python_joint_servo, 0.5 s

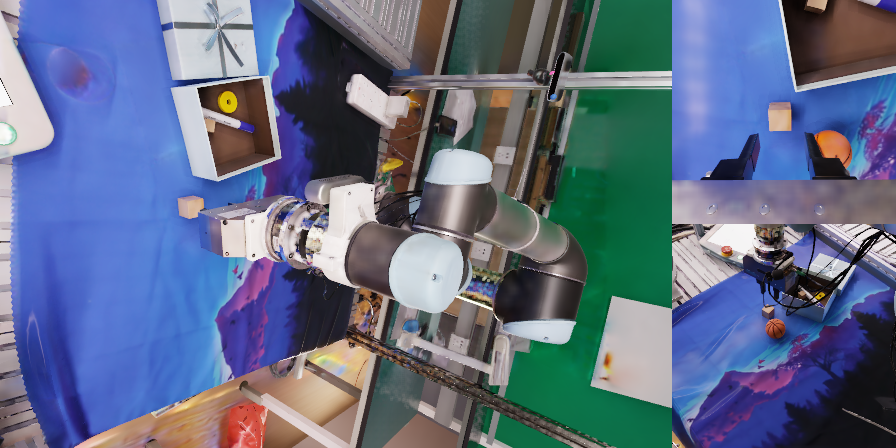R joints -9 -70 84 -103 -90 69, 626 20 92, -1 0 -100, -98 -22 1, 42. Camera 991 -52 579, -81 11 -58, -59 -17 79
arm.servo_j([-0.149, -1.218, 1.464, -1.800, -1.566, 1.200])
arm.gripper.move(0.042)

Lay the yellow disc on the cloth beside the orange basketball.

arm.servo_j([-0.150, -1.226, 1.461, -1.794, -1.566, 1.195])
arm.gripper.move(0.043)
